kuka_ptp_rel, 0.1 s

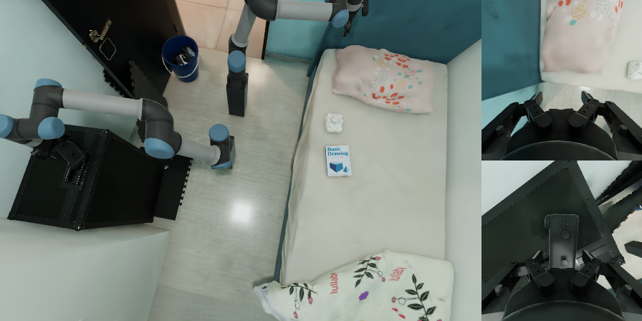R joints 15 -57 31 -68 -91 41, -640 -560 915, -7 0 -100, 44 90 -4, 85. L joints -169 -74 78 -104 -89 6, 610 511 782, 17 4 -98, 9 -100 -3, 85. Camera 221 -673 1881, -5 23 -97, 98 21 0

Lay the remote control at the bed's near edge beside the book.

R: PTP_REL {A1 -0.07, A2 -0.22, A3 1.15, A4 -0.93, A5 -0.01, A6 0.19}
R: GRIP(85.0)
L: GRIP(84.9)
